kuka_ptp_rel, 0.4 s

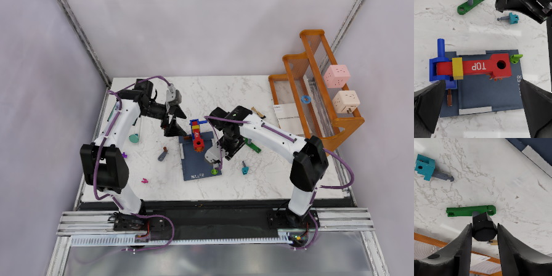R joints 46 104 91 -74 1 -90, 266 -75 132, 4 4 -100, 68 73 6, 28. L joints -8 97 87 -64 64 64, 319 120 221, -1 -91 -41, -99 -6 15, 85. Camera -167 28 953, 50 0 -87, -1 -100 -1

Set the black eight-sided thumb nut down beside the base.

R: PTP_REL {A1 9.27, A2 1.63, A3 1.06, A4 2.46, A5 0.57, A6 13.19}
R: GRIP(0.0)
L: GRIP(86.0)
